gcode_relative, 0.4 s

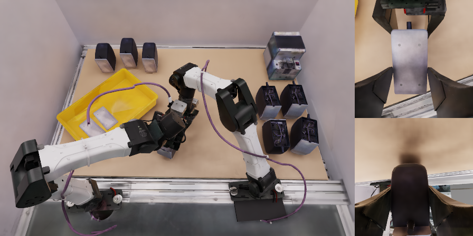R 253 -18 62, -45 22 -87, -47 -88 2, 61. L 193 12 136, 58 -29 -76, -46 -89 -2, 60. Camera -117 -5 842, 47 -2 -88, -6 -100 -1

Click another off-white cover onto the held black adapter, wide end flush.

T1 G91 G1 X0.0 Y0.0 Z0.0 A0.0 B0.0 C0.0 S39.7
T2 G91 G1 X-10.2 Y13.4 Z-15.4 A3.3 B2.1 C-0.5 S39.9
